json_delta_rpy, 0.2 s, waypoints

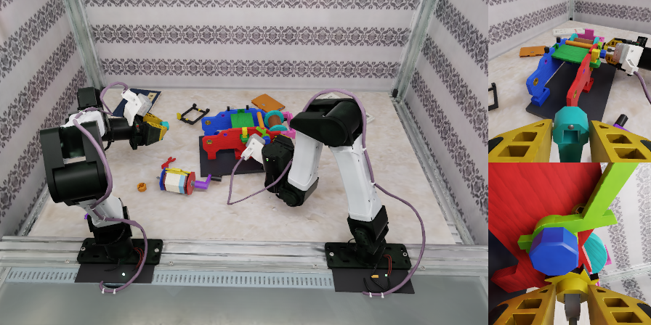R 332 -101 84, 99 -11 -8, 4 -36 93, 21. L 269 225 188, 49 -82 -29, -86 -51 -2, 24. Camera -534 -14 820, 73 2 -69, 2 -100 0

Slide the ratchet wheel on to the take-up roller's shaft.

{"right": {"position": {"x": 6.4, "y": 4.1, "z": 1.2}, "rotation": {"roll": -2.4, "pitch": 0.0, "yaw": 1.6}, "grip": 0.00}, "left": {"position": {"x": -0.3, "y": -0.4, "z": 0.9}, "rotation": {"roll": -0.2, "pitch": 0.6, "yaw": 0.1}, "grip": 0.00}}
